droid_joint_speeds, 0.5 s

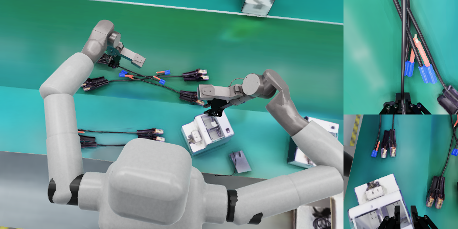R joints 103 68 -103 -113 40 28 66, 340 -150 217, -6 50 -86, 99 12 1, 17. L joints -89 18 129 -39 -26 -3 -65, 579 262 34, 2 6 -100, -95 31 0, 6. Camera -16 -40 1217, 31 2 -95, 10 -99 1

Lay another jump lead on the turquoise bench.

[0.00, 0.00, 0.00, 0.00, 0.00, 0.00, 0.00, 0.75, -0.29, 0.10, -0.02, -0.23, -0.02, 0.07, -0.17, 1.00]
